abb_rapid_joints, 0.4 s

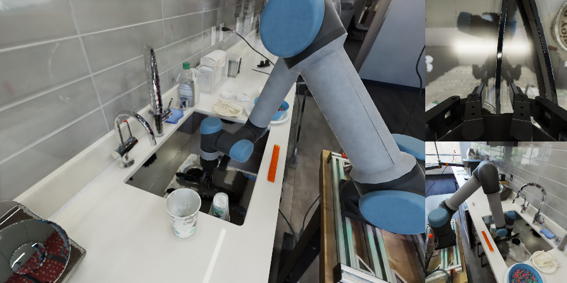R joints -195 -44 119 -165 -90 -198, 524 -6 -142, -1 0 -100, -4 100 0, 35. Camera 306 551 532, 28 -74 -61, -92 -39 5
MoveAbsJ [-195.5,-43.6,118.7,-165.1,-90.2,-197.9], vmax, fine, tool0;
g_MoveTo 34.8;

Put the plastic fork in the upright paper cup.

MoveAbsJ [-195.5,-43.9,118.9,-165.0,-90.2,-197.9], vmax, fine, tool0;
g_MoveTo 35.0;
